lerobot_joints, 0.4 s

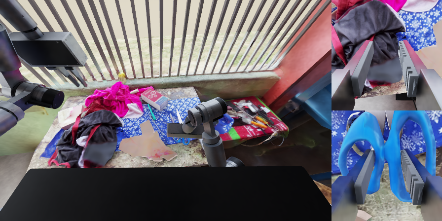R joints 130 -115 -114 -97 -15 130 27, 406 -87 55, 26 -2 -97, -7 -100 0, 24. L joints -166 -84 117 -102 -64 150 -67, 501 331 337, 15 0 -99, 0 -100 0, 23. Torso joints 648. Base. Head 0 52. Camera 145 0 611, 62 0 -78, -1 -100 0
{"right_j1.pos": 129.6, "right_j2.pos": -115.4, "right_j3.pos": -113.8, "right_j4.pos": -97.0, "right_j5.pos": -15.2, "right_j6.pos": 130.0, "right_j7.pos": 26.6, "right_grip.pos": 26, "left_j1.pos": -165.9, "left_j2.pos": -84.1, "left_j3.pos": 116.5, "left_j4.pos": -101.6, "left_j5.pos": -64.4, "left_j6.pos": 150.4, "left_j7.pos": -66.8, "left_grip.pos": 25, "t1.pos": 647.9, "forward.pos": 0.0, "left.pos": 0.0, "turn_left.pos": 0.0, "pan.pos": 0.0, "tilt.pos": 51.6}

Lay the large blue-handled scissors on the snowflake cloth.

{"right_j1.pos": 144.8, "right_j2.pos": -116.3, "right_j3.pos": -104.7, "right_j4.pos": -84.6, "right_j5.pos": -12.9, "right_j6.pos": 130.0, "right_j7.pos": 20.9, "right_grip.pos": 0, "left_j1.pos": -165.8, "left_j2.pos": -84.1, "left_j3.pos": 116.5, "left_j4.pos": -101.6, "left_j5.pos": -64.4, "left_j6.pos": 150.4, "left_j7.pos": -66.8, "left_grip.pos": 24, "t1.pos": 647.9, "forward.pos": 0.0, "left.pos": 0.0, "turn_left.pos": 0.0, "pan.pos": 0.0, "tilt.pos": 51.5}
